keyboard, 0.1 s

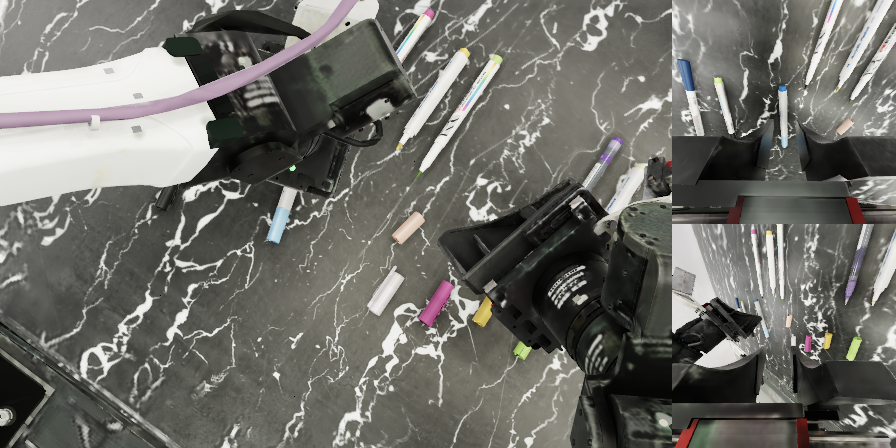R 98 658 109, -27 71 65, 62 65 -45, 38. L -42 725 205, 11 93 36, 95 1 -32, 32. Camera 760, -2 98 19, 100 2 0

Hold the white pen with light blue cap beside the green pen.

-
